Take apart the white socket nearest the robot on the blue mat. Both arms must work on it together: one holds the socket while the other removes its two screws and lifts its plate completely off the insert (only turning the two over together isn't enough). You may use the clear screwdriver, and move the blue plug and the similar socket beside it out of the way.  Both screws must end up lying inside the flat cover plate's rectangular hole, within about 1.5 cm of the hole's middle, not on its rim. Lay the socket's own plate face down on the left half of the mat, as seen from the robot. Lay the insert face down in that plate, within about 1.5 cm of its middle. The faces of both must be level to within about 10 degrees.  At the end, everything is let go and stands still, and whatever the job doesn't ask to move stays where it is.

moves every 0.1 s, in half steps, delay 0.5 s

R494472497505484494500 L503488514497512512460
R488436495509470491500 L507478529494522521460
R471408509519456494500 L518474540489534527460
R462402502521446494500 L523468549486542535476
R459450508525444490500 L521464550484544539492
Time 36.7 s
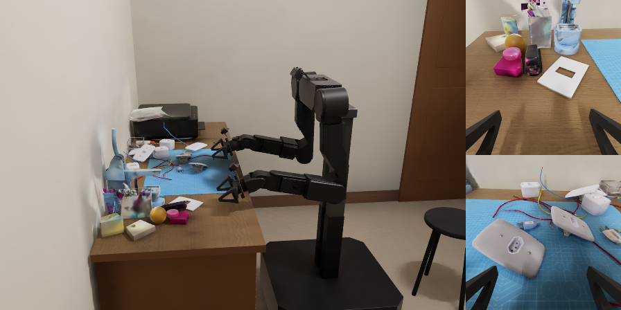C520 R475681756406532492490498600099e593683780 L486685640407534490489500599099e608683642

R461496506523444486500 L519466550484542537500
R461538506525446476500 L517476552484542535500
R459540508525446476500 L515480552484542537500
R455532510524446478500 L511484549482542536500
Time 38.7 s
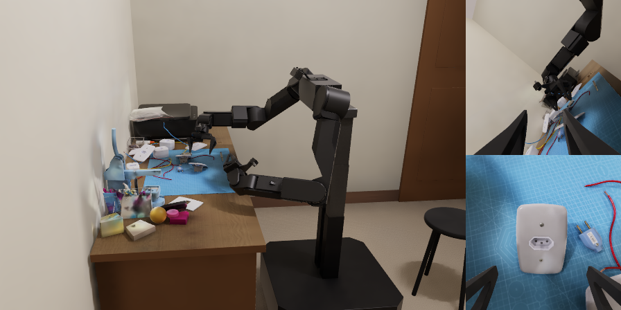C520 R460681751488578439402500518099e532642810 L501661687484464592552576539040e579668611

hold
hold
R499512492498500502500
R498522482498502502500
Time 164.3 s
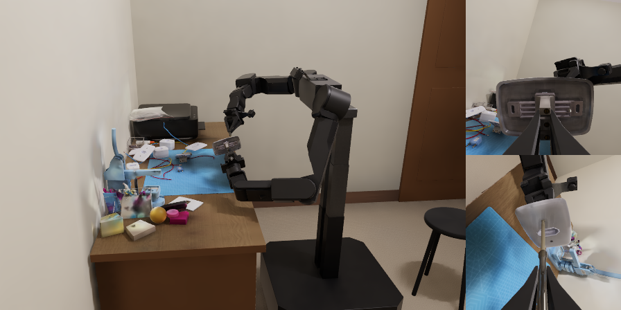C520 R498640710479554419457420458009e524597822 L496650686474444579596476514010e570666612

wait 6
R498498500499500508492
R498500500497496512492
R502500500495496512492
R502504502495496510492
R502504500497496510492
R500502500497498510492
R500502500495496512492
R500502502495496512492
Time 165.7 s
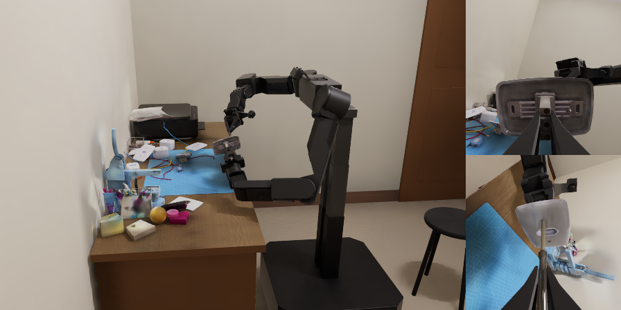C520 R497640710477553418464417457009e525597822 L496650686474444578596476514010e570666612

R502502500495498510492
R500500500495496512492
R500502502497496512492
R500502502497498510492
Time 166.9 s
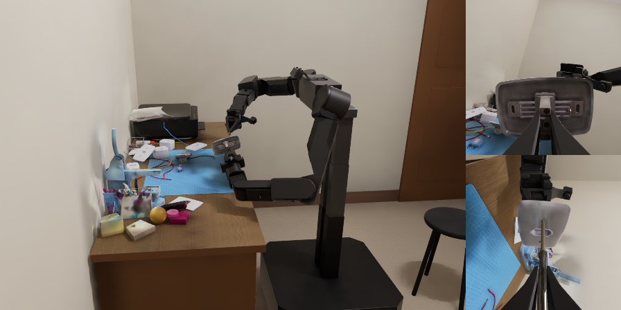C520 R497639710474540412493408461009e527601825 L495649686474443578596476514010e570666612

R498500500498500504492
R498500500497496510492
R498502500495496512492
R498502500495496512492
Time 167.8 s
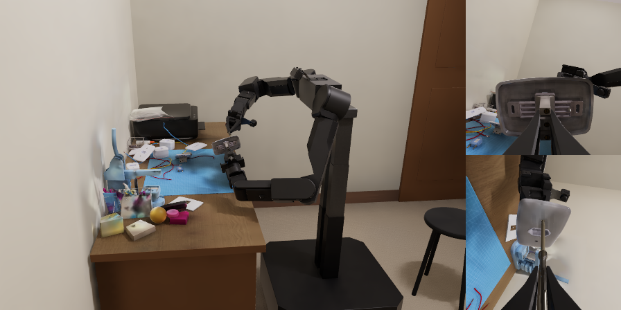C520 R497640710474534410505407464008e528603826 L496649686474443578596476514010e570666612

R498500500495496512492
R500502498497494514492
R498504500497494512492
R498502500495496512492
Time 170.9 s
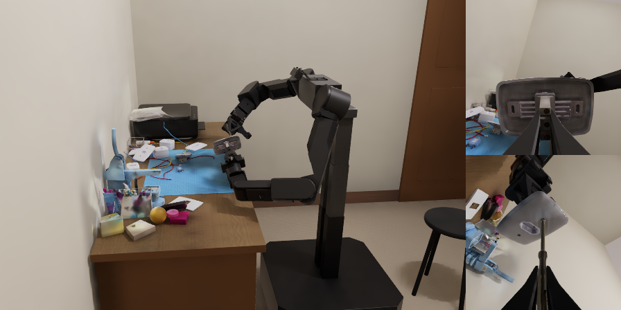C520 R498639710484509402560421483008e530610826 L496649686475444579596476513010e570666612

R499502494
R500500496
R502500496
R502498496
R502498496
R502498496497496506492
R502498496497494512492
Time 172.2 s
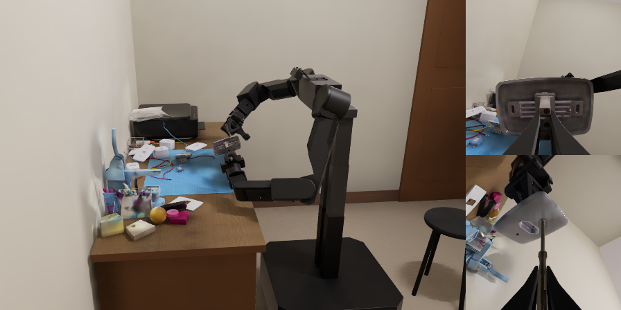C520 R497640710485506401565425486009e530611825 L496650686474444579596476514010e570666612

R500498500497494514492
R500500502497494514492
R498498502497496514492
R500498502497496512492
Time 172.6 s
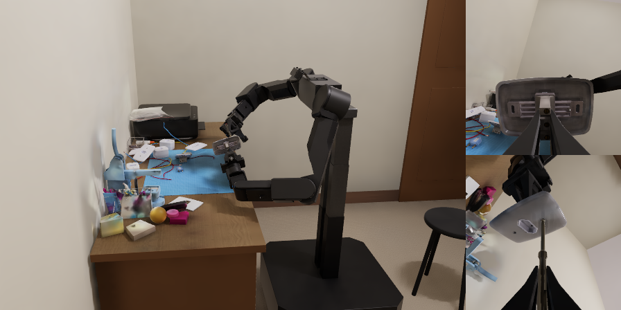C520 R498640710489502401573432490008e529612824 L496650686475444579596476514010e570666612

R498498502497496512492
R498498502495494514492
R500500500495494514492
R498500500497496512492
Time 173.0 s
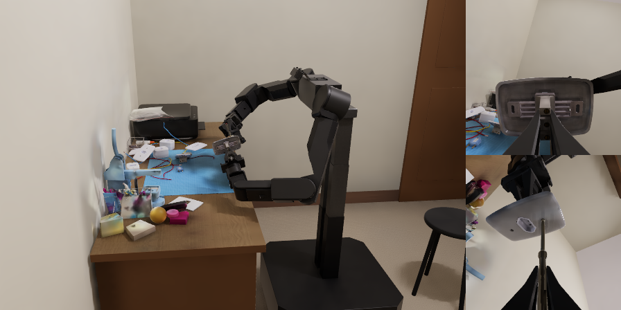C520 R498639710493499400580440495008e528613824 L496650686475444579596476514010e570666612

R500500500499498506492
Re504510500
Re504510500
hold
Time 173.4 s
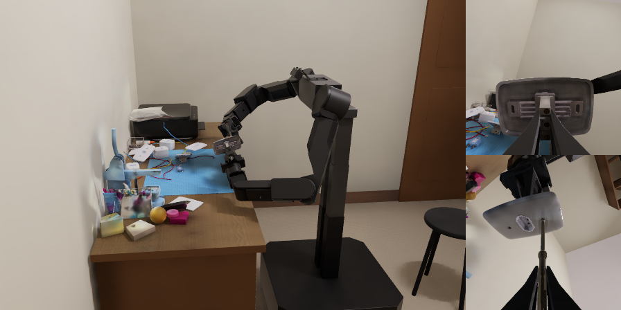C520 R498639710498496400586449500008e528614823 L496649686475443579596476513010e570666612

hold
R500496500
R500496500
hold
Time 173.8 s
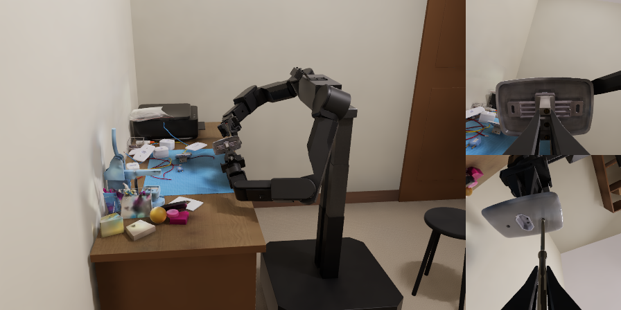C520 R498639710499495400588452502009e528615822 L496649686475443579596476513010e570666612

hold
R500498500497498508492
R500498500497494514492
R498498500497494514492
R498502502496494516492
R496500502495494514492
R498500500495494512492
R496502502495496514492
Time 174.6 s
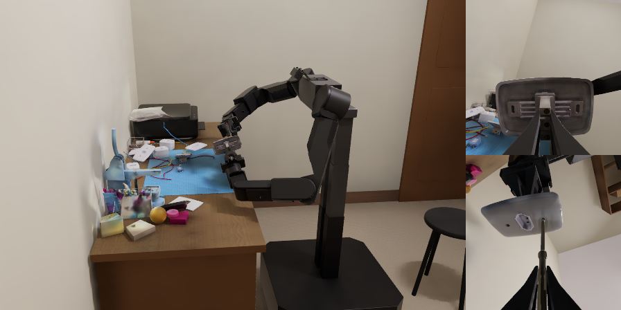C520 R498639710501494400590456503009e528616822 L496649686475443579596476513010e570666612

R498502502495496514492
R498502502497498506492
hold
hold
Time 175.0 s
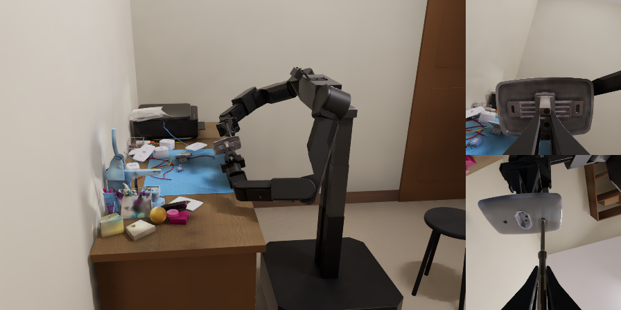C520 R498639710507493401594467509008e527617821 L496650686475443579596476513010e570666612

hold
R500500502498500502492
R500500504497498506492
R497498506497496508492
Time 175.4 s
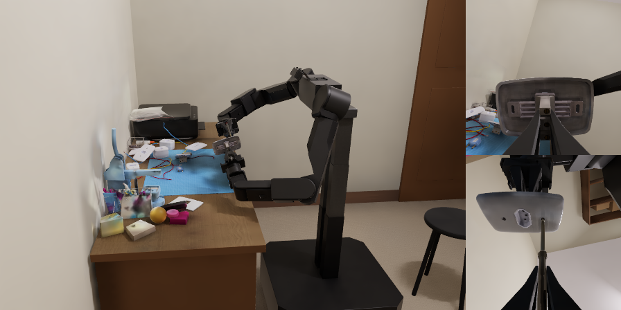C520 R498639710511491401596475513008e526618820 L496650686475443579596476513010e570666612

R497498508497496510492
R497498508497498510492
R497496508497498508492
R497496508497498506492
R497498510499498506492
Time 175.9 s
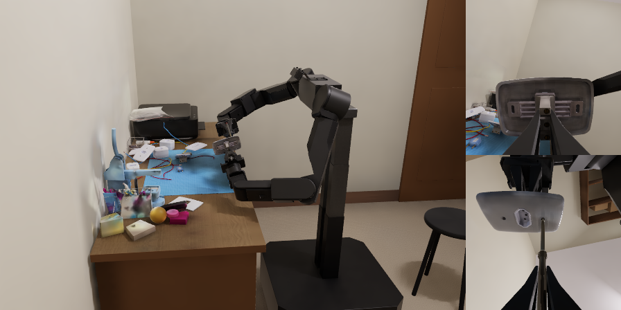C520 R498639710512491401596477514008e526619819 L496650686475444579596476513010e570666612

R497496512
R495494512
R494494516
R494492521
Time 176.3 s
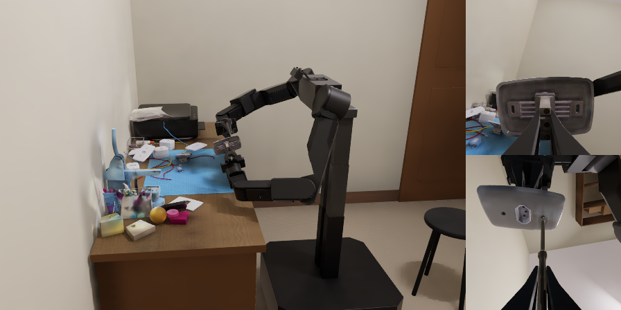C520 R498638712515490402597484517008e526619819 L496650686475444579596476513010e570666612

R493492525
R491492525
R491492529
R491494527
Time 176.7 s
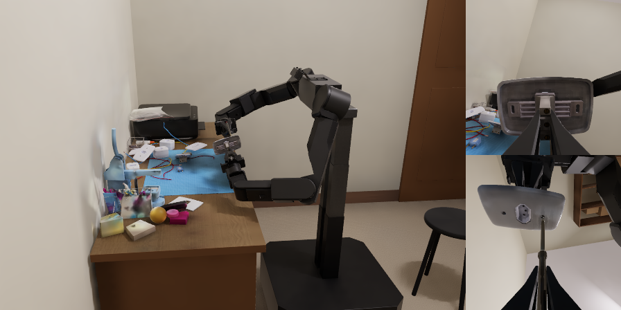C520 R498638712517490402597485518008e526619819 L496650686475444579596476513010e570666612

R492492523
R490494519
R490494519
R490494519
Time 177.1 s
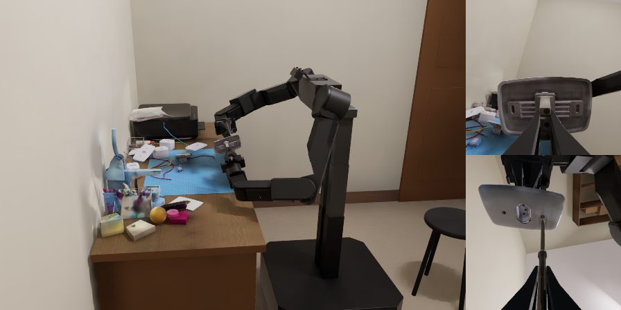C520 R497638713518489402597485519008e526619819 L496650686475444579596476513010e570666612

R490494519
R493494513
R495496506
hold
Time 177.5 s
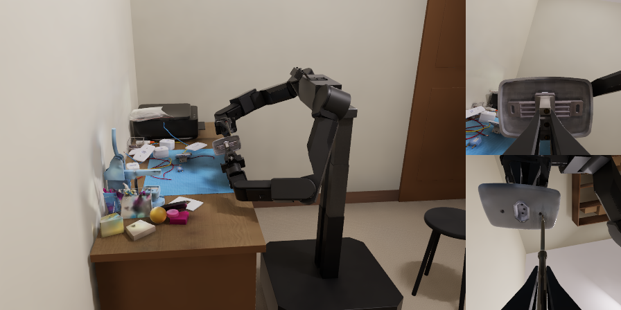C520 R498638714518489402597485520008e527619820 L496650686475444579596476514010e570666612

hold
hold
R498498504504510484492 L500492496508500503491
R495496506509520469492 L501484492514500503491
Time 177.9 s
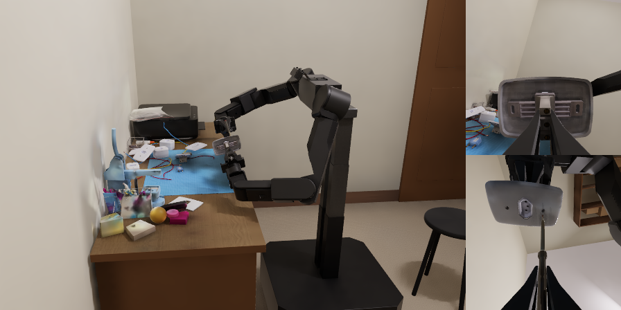C520 R496638716516490402597485518009e528617821 L496650686475444579596476514010e570666612

R509500511519526456492 L499478488521498506491
R516498506520530444492 L500472482527496507491
R526494499516526443492 L505480468519488510491
R525492490514528443492 L518490458511482513491
R518502478512532445492 L526492446507476515491
R515504469507532448492 L529486451502476516491e551510489
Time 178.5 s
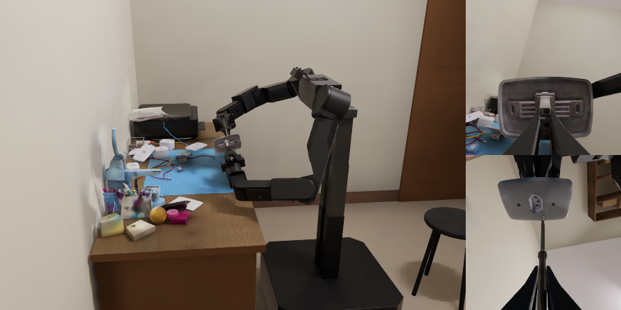C520 R492635718501492400595469503008e530614824 L496647685476438575597478512010e570666613

R509514453505534448492e471518473 L527482448504476517491e548506487
R502518440503538450492e451532451 L533488451498478518491
R503512414497536453492 L529488437500476518491
R505522410499534452492 L528492443498476516491
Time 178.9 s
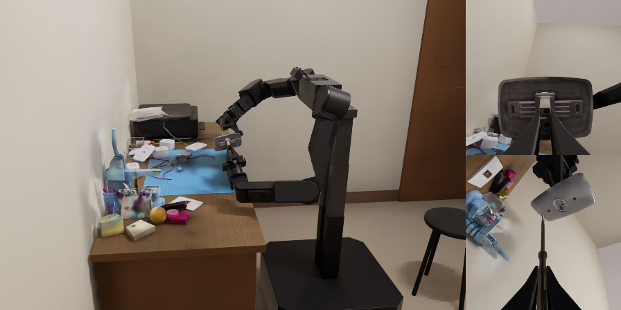C520 R489636719471511405568433472008e535608830 L498644677475429566597484519010e575670616

R491520415499540452492 L526490442498474516491
R476516419501544454492 L530490445498476516491
R462528418499546454492 L530490445498476516491
R456538419497548451492 L530490445496476516491
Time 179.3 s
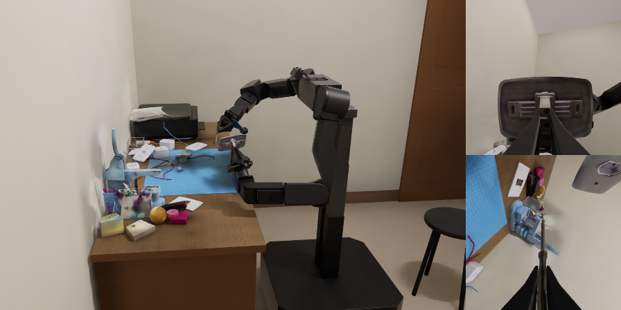C520 R484642716446533422521416450009e530609826 L503642668474424560594495534010e584673616

R456554421495548451492 L530490445498476516491
R458570419493548453492e482572382 L528492445496476516491
R468580422491544453492e493574389 L517494468497486510491
R472580423486542456492 L507496489
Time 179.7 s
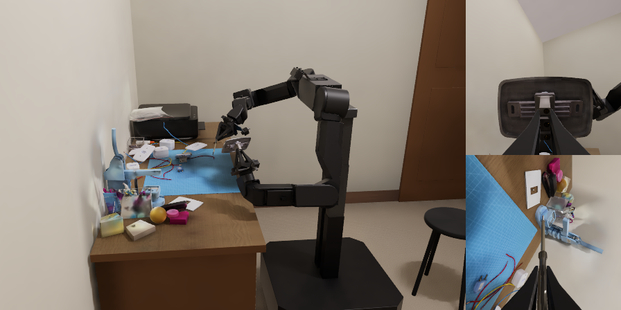C520 R482647703439555443472418450009e516617807 L508641658472421554586505550010e593674615

R471578431490542461492 L504496498
R473578431490542461492 L504496496
R477578425490540461492 L502496496
R479578426490538461492 L502498496
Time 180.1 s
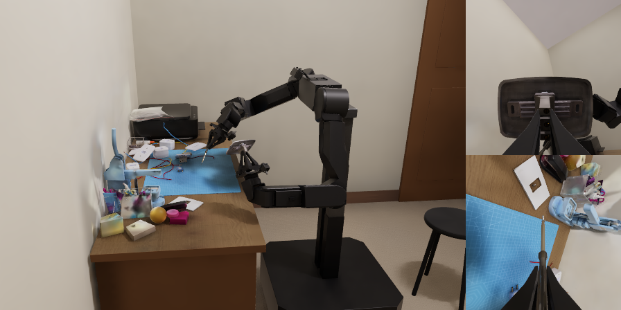C520 R473655690442572462434431470009e509626785 L512640648472418550576513564010e600674615

R475578425490540461492
R475578427490542459492
R493556453495524473492e503492428
R506530479499506488492e501494472
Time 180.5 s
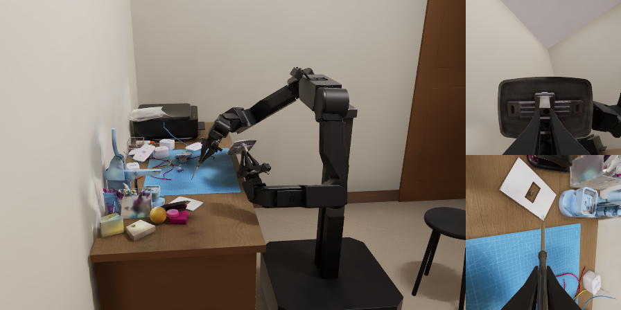C520 R465666678450582472415448500009e509635767 L513640647473418550575514564010e601674614

R502504496
R500498496
R502502496
R502502496
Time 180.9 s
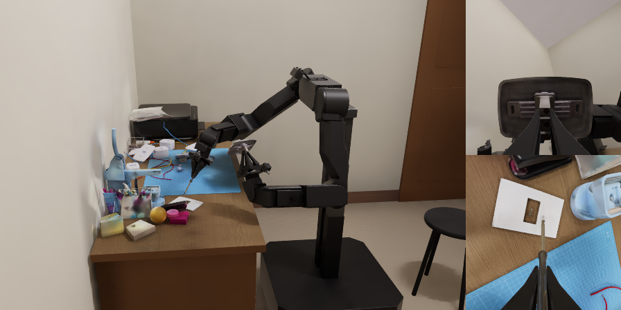C520 R459679666464591477409471528009e510637749 L513639647473418551575515564010e601673614

R502502496
hold
hold
hold
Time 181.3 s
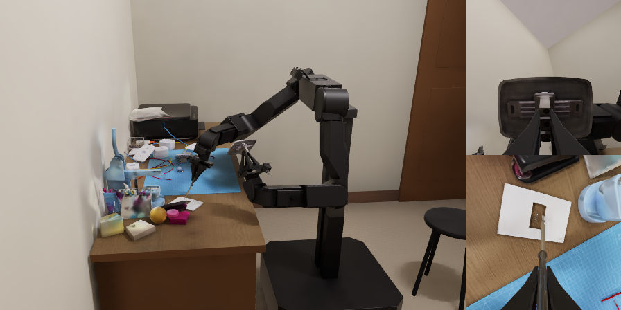C520 R459680664466591477408473530009e510636746 L513639647473418551575515564010e601673614

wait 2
R500506498
R500510498
R502514500
R504518498
R506518499
R506520499e496494498
R509522495e496492498
R504518502
R498510502
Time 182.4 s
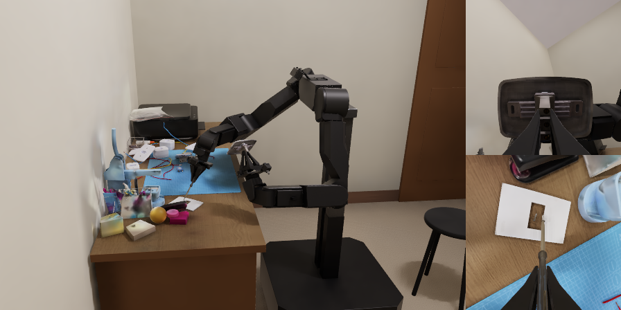C520 R459681664466591477408474530009e510636746 L513639647473418551575515564010e601673614

R498512500
R498516502
R500520504
R502514502
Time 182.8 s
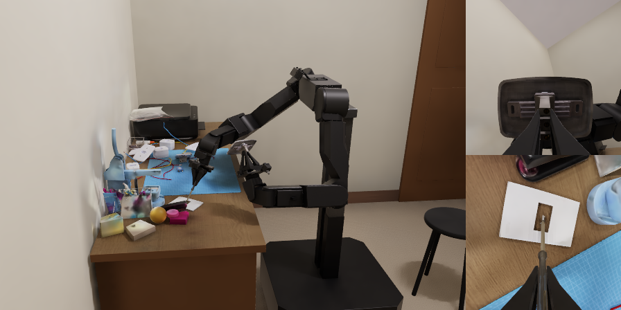C520 R460685663467591476408474529009e510636745 L513639647473418551575515564010e601673614

R506510501
R508502501
R508496501
R508496499
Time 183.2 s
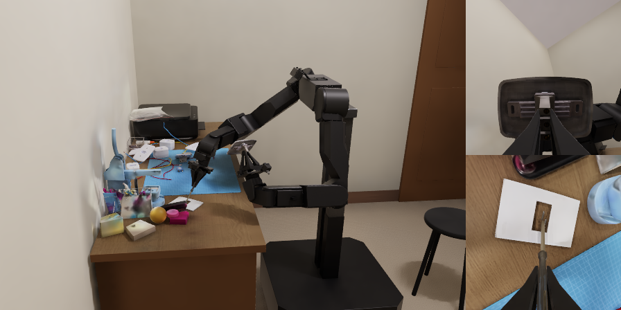C520 R459687663467591476408474530009e510635745 L513639647473418551575515564010e601673614

R510492499
R512488503e495492514
R509488509e492492519
R498492516504498504492
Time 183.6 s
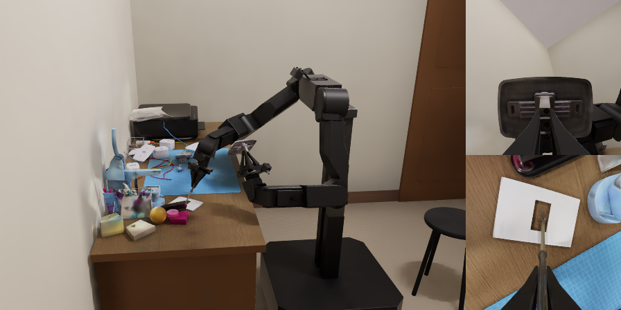C520 R459688664467591477408474530009e510635745 L513639647473418551575515564010e601673614

R496490516
R503488512
R505486513
R503488512
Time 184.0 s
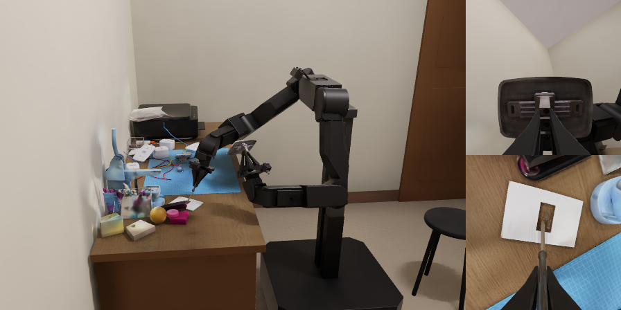C520 R461686663468592476408476530009e510635746 L513639647473418551575515564010e601673614

R503494508
R501498506
R501500506
R501500508
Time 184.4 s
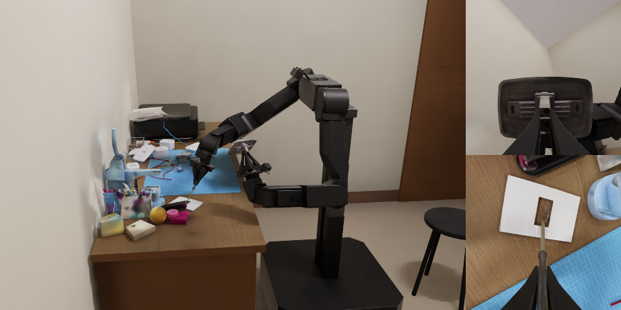C520 R461685665467592477408474530009e509635748 L513639647473418551575515564010e601673614

R501500508
R499500508
R499504506
R502504502
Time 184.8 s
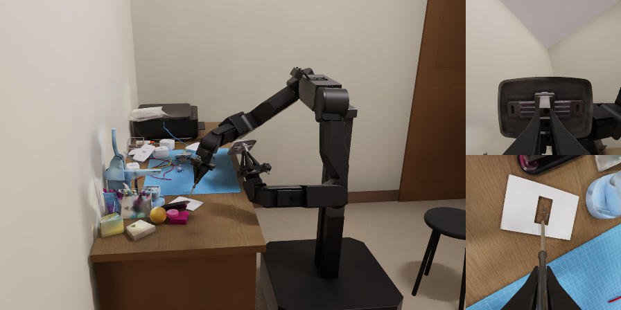C520 R462684665467591477408474529009e509635749 L513639647473418551575515564010e601673614

hold
hold
hold
hold
R496500500506500497492
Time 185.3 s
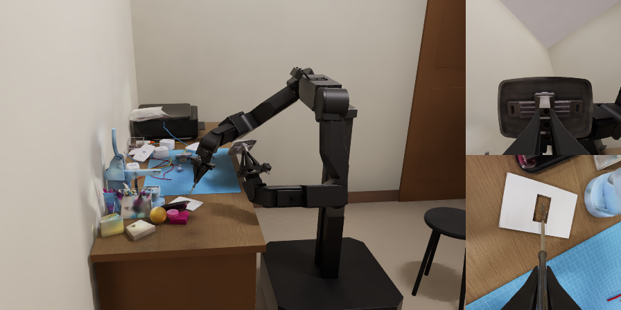C520 R461683666466591477408473529009e509635750 L513639647473418551575515564010e601673614

R492500499513500493492
R489498493515502491492
R488490481513500491492
R497490468513496491492
R497494474515498491492e492450441
R496498483509500495492e494462461
R491494491506500503492
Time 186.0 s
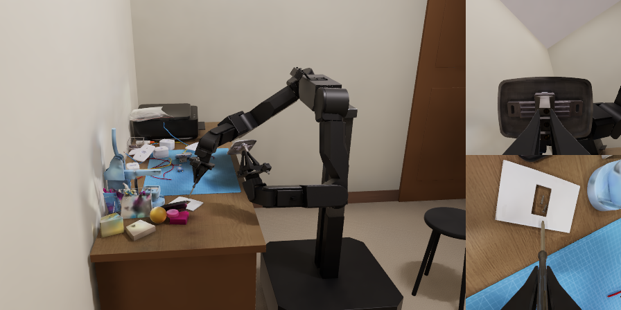C520 R460685669469594483408475529009e508633749 L513639647473418551575515564010e601673614

R503500492
R505500488
R505498486
R505500486
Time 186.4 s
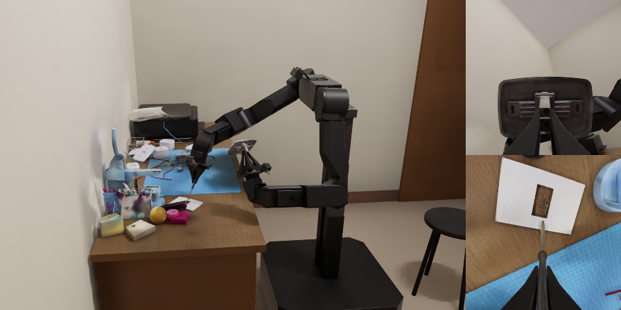C520 R459684667476597490406480527009e507627741 L513639647473418551575515564010e601673614

R505498486
R505496488
R503496494
hold
hold
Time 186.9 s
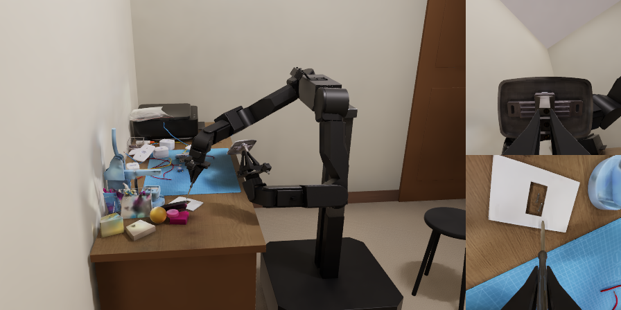C520 R458684668476597492406479527009e506625740 L513639647473418551575515564010e601673614

hold
R498500496
R499500492
R499504490
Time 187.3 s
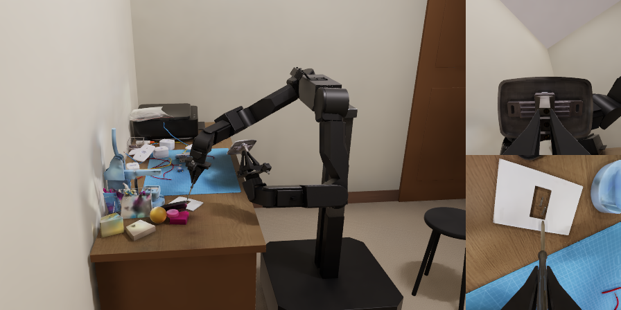C520 R459684666476597492406479527009e507625739 L513639647473418551575515564010e601673614

R499506492
R496506496
R494504497e497484492
R494502497e497480490
R494500499
R496500496
R499502494
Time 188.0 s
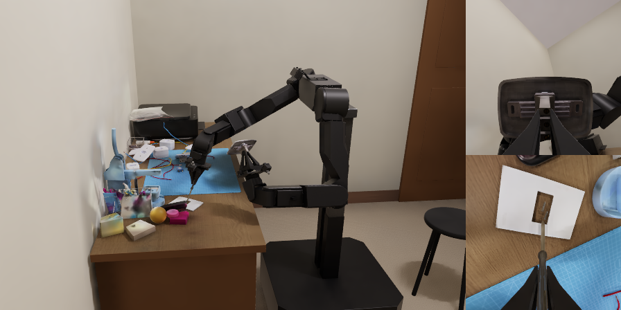C520 R459684664476597491406479526009e507624737 L513639647473418551575515564010e601673614

R497500494
R496500498
hold
hold
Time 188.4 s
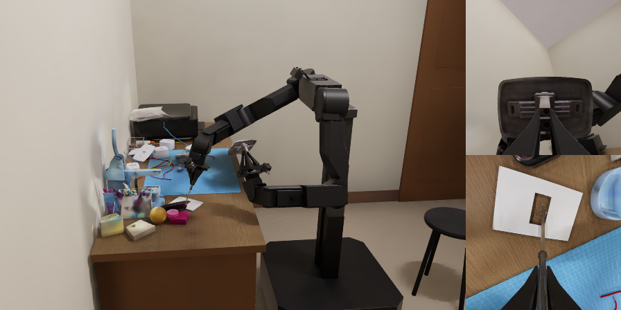C520 R458685664476597492406478526009e507621735 L513639647473418551575515564010e601673614

hold
hold
R504490504 L484504515498494496491
R507478509 L471508527499488494491
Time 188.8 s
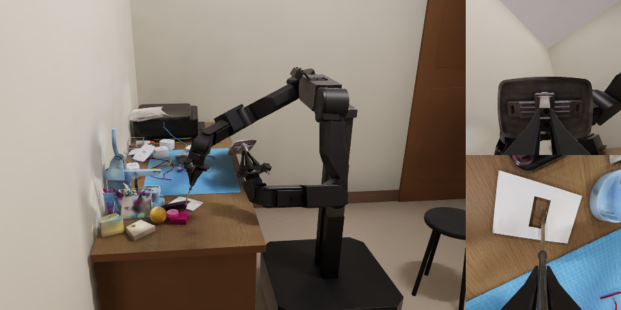C520 R458685663475597492406478526009e507621734 L513639647473418551575515564010e601673614

R513460535496496502492 L459508546501484494491
R511450565492494501492 L447508563501482492491
R508458615484490500492 L443508567501482492491
R518468637478486500492e493514688 L443504567499480492491
R532480646478482500492e511512692 L441500568499480492491
R534480642482480502492 L445500571501482494491
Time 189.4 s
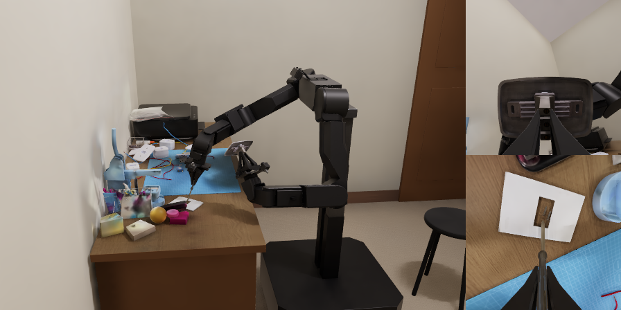C520 R460682662476597493405479525009e506621737 L509641649466421551571514569010e600674616

R543486631478480498492 L443498571501482494491
R539488633478482498492 L439500570499482492491
R532496644480486498492 L445502565501484492491
R529506648478490496492 L450502559503486492491
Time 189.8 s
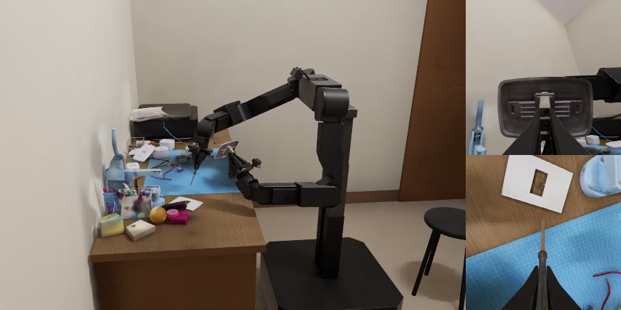C520 R461672682477595479404481520009e504622764 L497646660450427547559511580010e597680629

R533524648479490492492 L456502554501488492491
R533534648479490490492 L461500548501492494491
R529540648481492488492 L463498545500492496491e470498521
R519544653483494488492 L464500543500492496491e468496517
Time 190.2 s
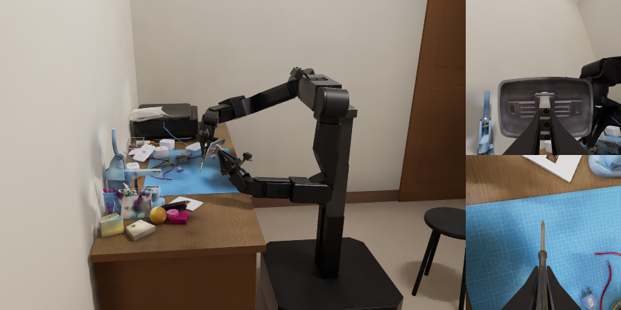C520 R468668707483591461402484507009e511622795 L486648671438433541546512588010e592683642

R519544655481496488492 L480498536
R517544652481498488492e566522547 L490496521
R521542649481498486492e557532534 L494494516
R520538641477498486492 L495494514e487496489
